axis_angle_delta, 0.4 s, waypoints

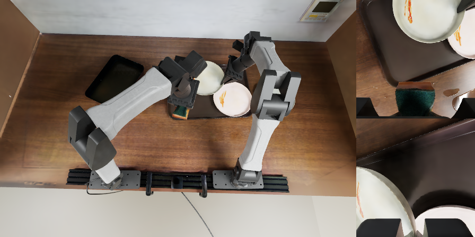R 425 -215 66, 13 39 -91, -19 -89 -41, 3. L 257 -22 173, 27 -17 -95, -31 -95 8, 40. Camera -31 1 808, 35 -1 -94, 0 -100 1

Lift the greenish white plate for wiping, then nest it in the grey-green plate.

right position: -10.0 3.5 2.5; rotation: 0.47 0.37 -0.80 4.5; gripper: 0.0
left position: 0.0 0.0 0.0; rotation: 0.72 -0.69 -0.06 0.2; gripper: 3.6
